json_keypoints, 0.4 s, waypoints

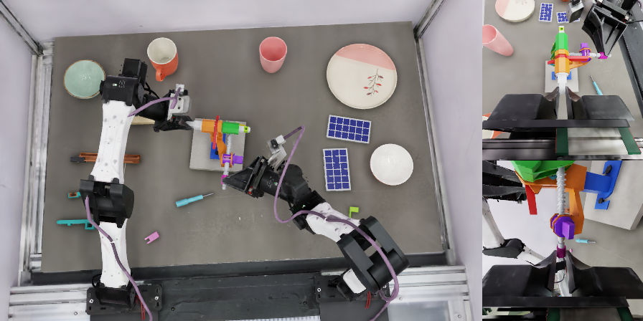R 285 8 133, 48 83 -27, -1 -30 -95, 19. L 428 107 184, -13 -84 -53, -99 14 3, 13. Camera -14 -11 1441, 26 -1 -97, -5 -100 0
{"right": {"points": [227.4, -91.7, 165.8, 285.3, 14.2, 151.7, 285.0, 2.5, 114.9]}, "left": {"points": [444.1, 207.7, 246.6, 411.8, 109.2, 184.0, 444.1, 104.6, 183.0]}}

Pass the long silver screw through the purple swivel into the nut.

{"right": {"points": [229.5, -90.8, 165.5, 286.4, 12.8, 142.0, 285.8, 6.8, 122.9]}, "left": {"points": [443.7, 208.3, 245.8, 417.9, 108.3, 183.9, 437.7, 105.6, 183.2]}}
